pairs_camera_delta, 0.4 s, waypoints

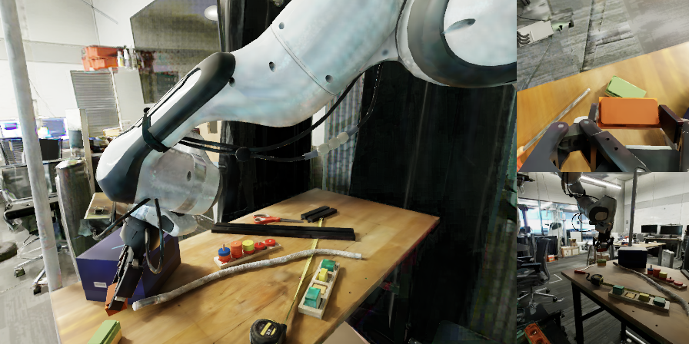R -274 237 524, -41 91 4, -40 -22 89, 63. Camera 471, -5 -97 -25

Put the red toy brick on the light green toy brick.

position x=+3 y=+7 z=-3 rotation rx=-1.5 ry=+18.0 rz=+12.7 grip=-40
